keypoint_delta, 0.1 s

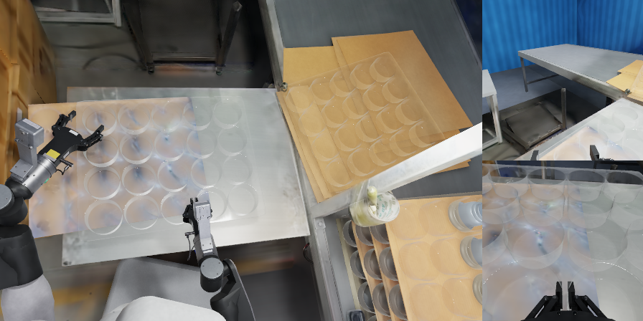R 85 1010 225, -17 50 85, 98 1 20, 7. L -212 800 365, 42 25 87, 90 1 -44, 70. Camera 1087, 21 92 34, 97 -23 0

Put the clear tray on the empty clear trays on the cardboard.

R524472530513500503500500499
